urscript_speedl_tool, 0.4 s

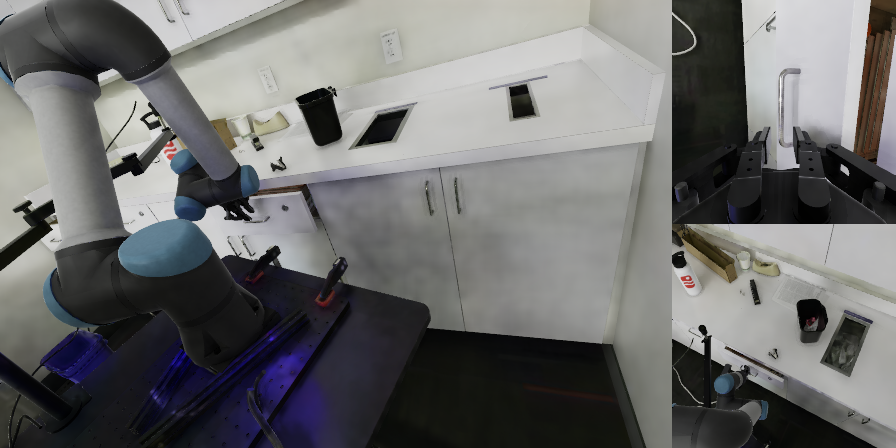R -458 448 954, 12 90 42, 31 -44 84, 24. Camera 371, -16 51 84, 95 30 0

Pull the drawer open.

speedl(in_tool([-0.001, -0.006, 0.064, 0.00, 0.00, 0.00]), a=5)
rq_move(185)
